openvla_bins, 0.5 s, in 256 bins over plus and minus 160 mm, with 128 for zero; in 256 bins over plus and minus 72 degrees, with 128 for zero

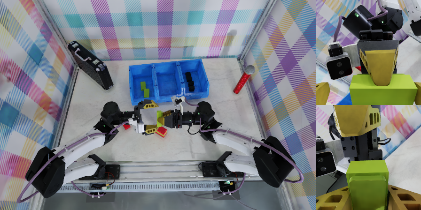R 10 60 774, -100 1 0, 0 -23 97, 31. L -7 49 762, 100 -5 -1, 5 96 29, 89. Camera 957, -2 -49 -87

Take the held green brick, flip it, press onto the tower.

140 131 156 128 163 126 0 87 142 150 80 107 113 166
